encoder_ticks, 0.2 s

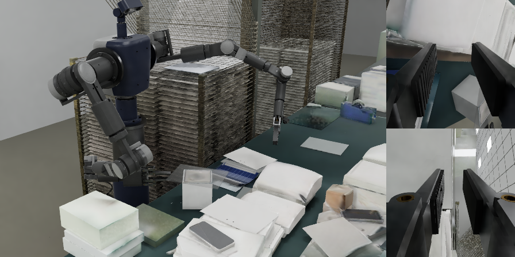R joints -62 90 -57 -94 -62 122 24, 272 -159 125, 93 36 0, 0 -1 100, 18. L joints -11 80 80 -36 144 71 16, 678 197 215, 6 -70 -71, 6 -71 70, 32. Camera 943 -1677 951, -32 88 -34, 94 34 0
1342,3072,1398,984,1347,3434,2316,18,1918,2962,2964,1640,3690,2861,2230,32

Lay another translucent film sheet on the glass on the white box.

1336,3072,1393,982,1342,3440,2309,19,1918,2962,2964,1640,3690,2861,2230,33
